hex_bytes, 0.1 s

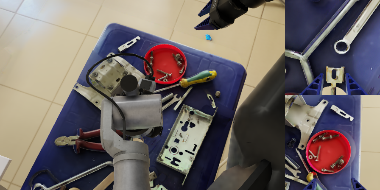R 140 775 578, -57 81 14, 27 3 96, 41. L -3 985 375, 9 95 29, 96 0 -28, 28. Camera 1000, 0 90 43, 100 0 0

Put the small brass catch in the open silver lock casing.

8008008008008008009C1800800800800800800C18
